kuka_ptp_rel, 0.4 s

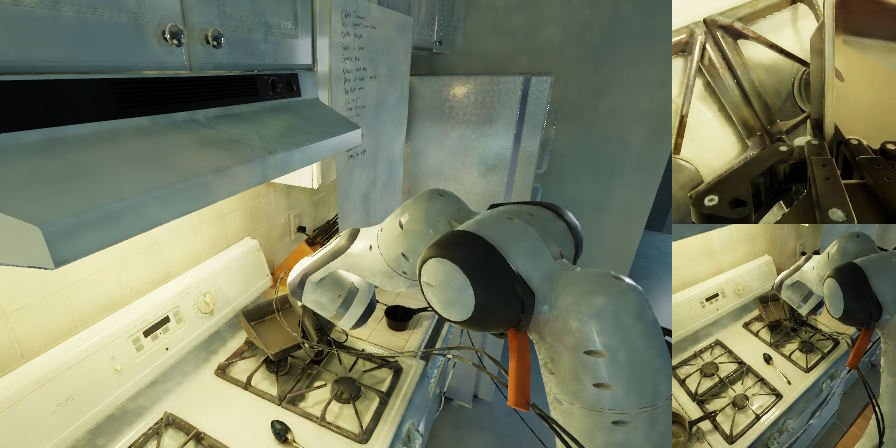R joints -19 23 -7 -117 57 157 39, 618 -292 94, 52 6 -85, 79 -43 45, 9. Camera 175 351 763, 43 -81 -39, -88 -47 0

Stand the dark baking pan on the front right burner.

PTP_REL {A1 0.44, A2 0.02, A3 -0.52, A4 0.05, A5 0.23, A6 -0.19, A7 -0.15}
GRIP(0.0)
